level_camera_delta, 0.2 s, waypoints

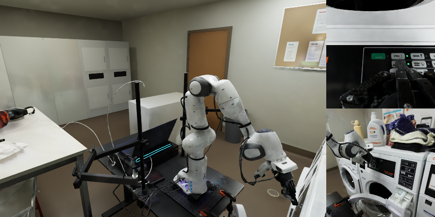R 588 641 652, 34 88 -34, 70 0 71, 0. Camera 503, 0 29 96, 100 0 0

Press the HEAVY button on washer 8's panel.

R504501498501500500499
